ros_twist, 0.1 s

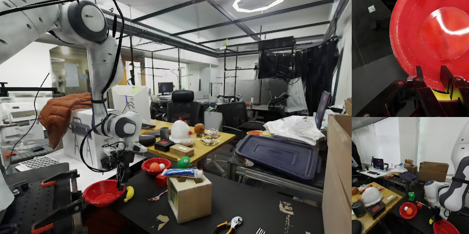R 379 160 62, -33 -15 -93, 3 99 -17, 30. Camera 205 -571 519, 55 82 -19, 83 -56 -2

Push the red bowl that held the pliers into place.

twist: {linear: {x: 0.001, y: 0.015, z: -0.013}, angular: {x: 0.03, y: -0.02, z: -0.30}}
gripper: {position: 0.031}
